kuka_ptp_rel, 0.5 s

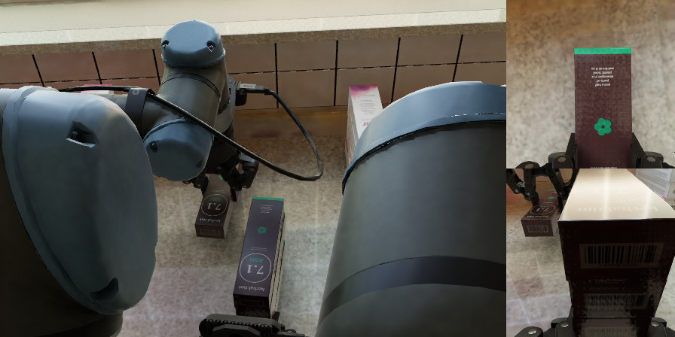R joints -14 -127 -135 5 28 76, 465 26 31, 89 -13 -44, -15 -99 0, 44. L joints -97 -127 -87 -47 90 2, 696 83 47, 17 -3 -99, -16 -99 0, 43. Camera -4 -6 756, 73 4 -69, 0 -100 -5

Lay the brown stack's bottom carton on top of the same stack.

R: GRIP(4.7)
L: PTP_REL {A1 -0.23, A2 5.08, A3 6.54, A4 -11.89, A5 0.59, A6 -0.64}
L: GRIP(3.2)
